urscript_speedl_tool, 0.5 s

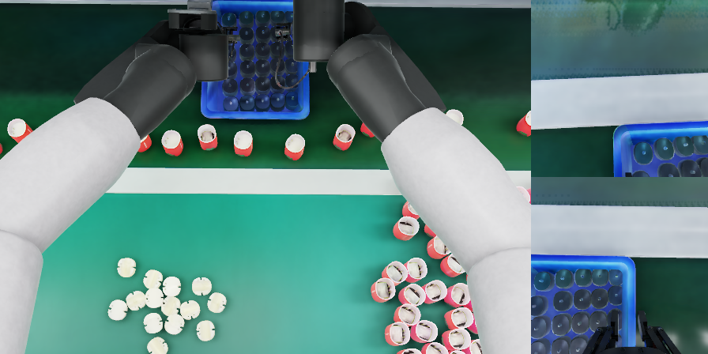R 68 803 514, 0 87 50, 100 1 0, 22. L -81 826 530, -2 82 57, 100 2 0, 4. Camera 851, 1 95 32, 100 -1 0

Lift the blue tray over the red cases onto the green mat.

speedl(in_tool([-0.011, 0.001, 0.023, 0.00, 0.00, 0.00]), a=5) # right
rq_move(176) # right
speedl(in_tool([0.001, -0.002, 0.000, 0.00, 0.00, 0.00]), a=5) # left
rq_move(255) # left
